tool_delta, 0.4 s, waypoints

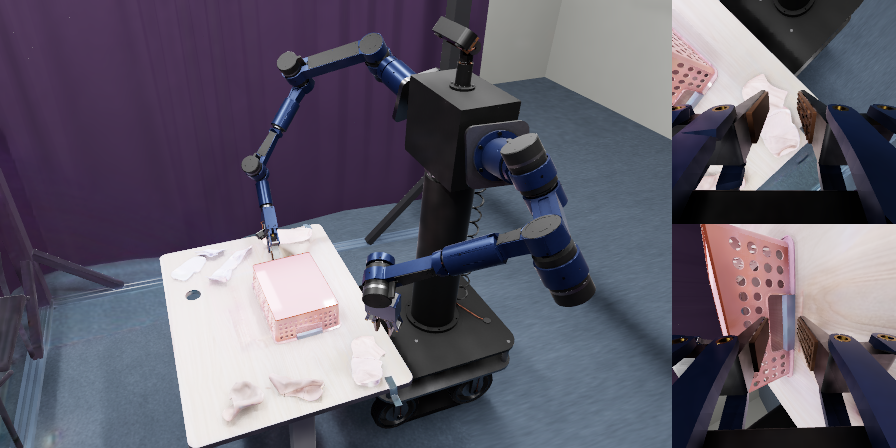R -200 1115 1414, 21 57 -79, -20 82 54, 29. L 127 1033 1019, 9 94 33, 90 6 -42, 29. Camera 1159, 0 56 83, 100 0 0

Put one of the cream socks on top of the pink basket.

R500500500500500500501 L480499597501500496502
